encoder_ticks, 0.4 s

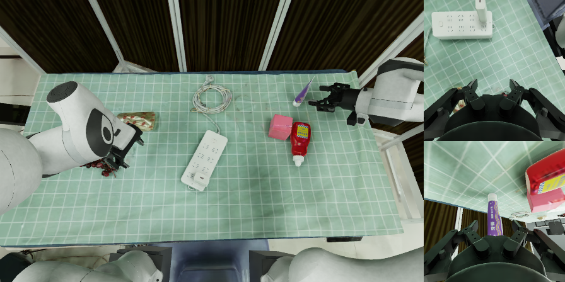R joints -46 35 24 -111 64 133 9, 643 -376 114, 50 66 -56, -77 63 7, 85. L joints -11 -8 20 -156 -12 142 88, 369 280 120, -8 -19 -98, -91 41 0, 80. Camera 124 24 852, 38 -1 -92, 4 -100 2
1520,2446,2326,787,2778,3562,2145,85,1920,1958,2279,271,1916,3661,3047,80

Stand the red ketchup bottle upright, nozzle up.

1521,2346,2326,670,2838,3629,2208,85,1967,1974,2307,278,1986,3694,3066,80
